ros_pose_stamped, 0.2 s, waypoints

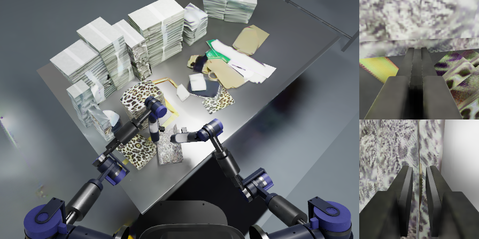R 505 23 97, 32 31 -90, 18 -95 -26, 10. L 529 158 43, -20 -3 -98, -97 -15 21, 0. Camera 3 47 1310, 46 -2 -89, -1 -100 2
right_pose: {position: {x: 0.5053, y: 0.0230, z: 0.0968}, orientation: {x: -0.971, y: -0.067, z: -0.174, w: 0.148}}
right_gripper: {position: 0.0104}
left_pose: {position: {x: 0.5286, y: 0.1578, z: 0.0428}, orientation: {x: 0.754, y: -0.648, z: -0.070, w: 0.077}}
left_gripper: {position: 0.0000}

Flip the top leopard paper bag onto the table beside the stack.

right_pose: {position: {x: 0.5207, y: 0.0154, z: 0.1132}, orientation: {x: -0.975, y: -0.108, z: -0.185, w: 0.065}}
right_gripper: {position: 0.0000}
left_pose: {position: {x: 0.5286, y: 0.1578, z: 0.0425}, orientation: {x: 0.755, y: -0.648, z: -0.070, w: 0.077}}
